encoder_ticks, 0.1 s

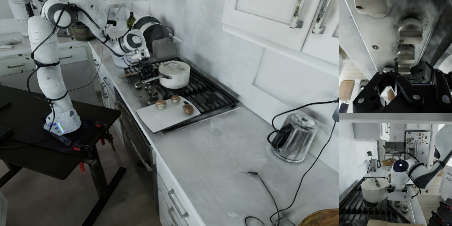R joints 46 9 6 -126 -44 122 123, 426 339 65, 42 -38 -82, 70 71 3, 54. Camera 905 -755 744, -25 76 -61, 95 31 0
2568,2146,2112,619,1549,3438,3444,54

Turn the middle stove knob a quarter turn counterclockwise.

2561,2141,2107,585,1536,3487,3470,53
